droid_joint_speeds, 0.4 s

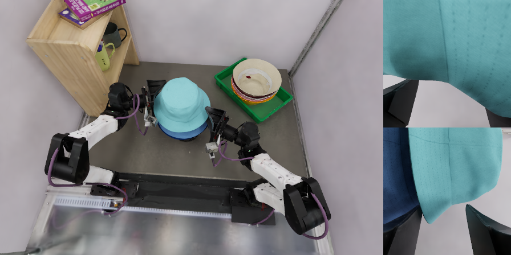R joints 26 60 20 42 -40 -92, 274 -81 252, 40 92 2, -5 -1 100, 61. L joints -11 80 43 30 59 105, 369 104 272, 34 -94 -7, 12 12 -99, 86. Camera -164 -47 958, 47 3 -88, 7 -100 0

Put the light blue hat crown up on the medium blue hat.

[-0.01, 0.04, -0.02, 0.05, -0.01, 0.00, 0.30, 0.00, 0.02, -0.02, 0.05, 0.00, -0.02, 0.00]
